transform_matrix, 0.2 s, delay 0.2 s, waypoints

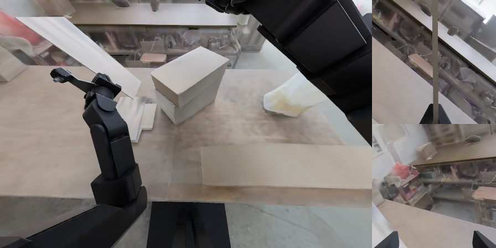R 636 -1 485, 77 64 -2, 60 -72 -35, 59. L 559 318 281, 95 30 -2, 26 -78 57, 2. Base. Camera 218 24 526, 50 0 -86, 0 -100 0
right matrix: 0.236 0.598 0.766 0.636 -0.253 -0.723 0.643 -0.001 0.938 -0.346 -0.019 0.485; gripper: 0.059
left matrix: -0.150 0.257 0.955 0.559 0.549 -0.781 0.297 0.318 0.822 0.569 -0.024 0.281; gripper: 0.002
base: 0.000 0.000 0.000

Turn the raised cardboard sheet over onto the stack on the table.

right matrix: 0.237 0.596 0.767 0.636 -0.251 -0.725 0.641 -0.003 0.938 -0.345 -0.023 0.484; gripper: 0.060
left matrix: -0.146 0.264 0.953 0.546 0.737 -0.614 0.283 0.325 0.660 0.744 -0.104 0.257; gripper: 0.000
